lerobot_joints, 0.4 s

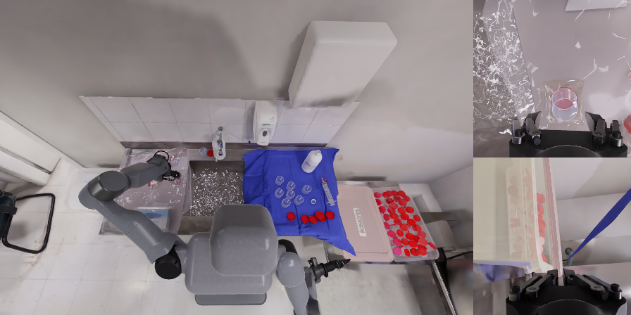R joints 76 -70 -135 62 -9 -11 60, 4 -751 230, 28 -96 -5, -6 -7 100, 10. L joints 105 52 -33 -99 46 -29 2, 480 368 432, 17 -4 -98, 17 98 -1, 69. Camera -20 -11 1637, 47 -2 -88, 0 -100 2
{"right_j1.pos": 75.9, "right_j2.pos": -70.1, "right_j3.pos": -135.4, "right_j4.pos": 61.5, "right_j5.pos": -9.2, "right_j6.pos": -11.4, "right_j7.pos": 60.0, "right_grip.pos": 11, "left_j1.pos": 104.7, "left_j2.pos": 51.6, "left_j3.pos": -33.2, "left_j4.pos": -99.2, "left_j5.pos": 46.3, "left_j6.pos": -29.4, "left_j7.pos": 1.7, "left_grip.pos": 77}

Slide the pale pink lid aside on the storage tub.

{"right_j1.pos": 75.2, "right_j2.pos": -69.3, "right_j3.pos": -134.5, "right_j4.pos": 58.6, "right_j5.pos": -8.7, "right_j6.pos": -8.0, "right_j7.pos": 59.9, "right_grip.pos": 0, "left_j1.pos": 105.9, "left_j2.pos": 53.3, "left_j3.pos": -32.2, "left_j4.pos": -98.9, "left_j5.pos": 43.9, "left_j6.pos": -27.5, "left_j7.pos": 2.0, "left_grip.pos": 77}
